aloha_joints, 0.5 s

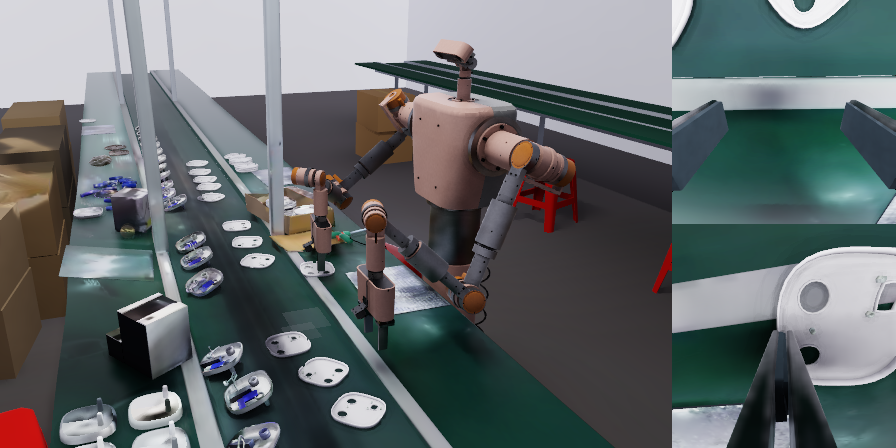R joints 143 -92 -130 -79 35 119 56, 408 -111 35, 0 0 -100, -15 -99 0, 0. L joints -114 -86 104 -110 -12 133 -18, 448 410 77, -2 1 -100, -2 -100 -1, 78. Camera 991 1612 843, -32 -88 -34, -94 34 0
[-1.993, -1.496, 1.809, -1.911, -0.214, 2.320, -0.319, 1.00, 2.490, -1.597, -2.269, -1.383, 0.611, 2.084, 0.977, 0.00]

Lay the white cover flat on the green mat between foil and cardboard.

[-1.990, -1.494, 1.807, -1.914, -0.214, 2.320, -0.317, 1.00, 2.495, -1.599, -2.277, -1.368, 0.610, 2.072, 0.977, 0.24]
